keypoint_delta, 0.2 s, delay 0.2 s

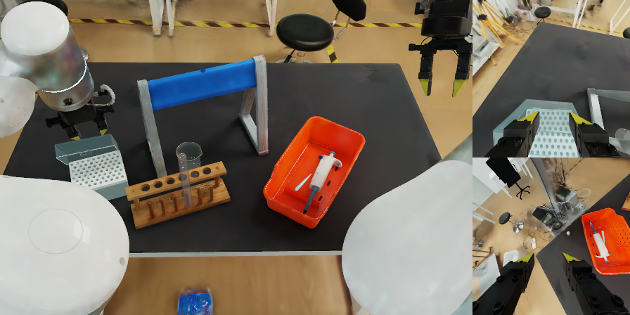R 420 533 609, 1 79 -61, -76 41 51, 46. L -331 697 635, -11 95 30, 94 0 34, 43. Camera 856, 1 78 63, 100 -2 0

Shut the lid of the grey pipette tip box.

R500500500503498498497502503 L509510476505499501497499498
